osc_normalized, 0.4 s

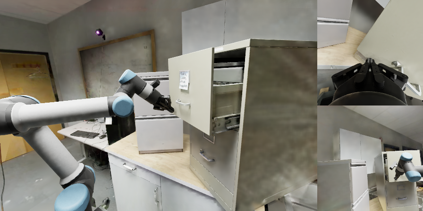R 462 -200 479, 60 -47 -65, -7 -84 54, 1. Camera -184 -544 678, 81 53 -23, 54 -84 -5

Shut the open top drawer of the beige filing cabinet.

[0.119, -0.093, 0.000, 0.000, 0.000, 0.000, 1.00]
